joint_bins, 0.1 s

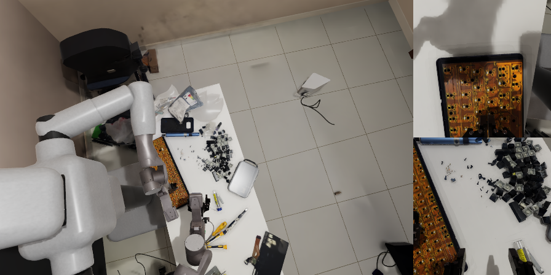R joints 57 67 -80 -114 45 32 30, 370 -107 105, 19 61 -77, 96 -29 1, 58. L joints -75 18 103 -114 -104 64 38, 253 -45 45, 7 -20 -98, -99 -12 -5, 2. Camera 409 -80 1132, 7 21 -97, 96 -29 1

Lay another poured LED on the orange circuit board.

128 128 128 128 128 128 128 213 129 124 129 130 126 127 131 2
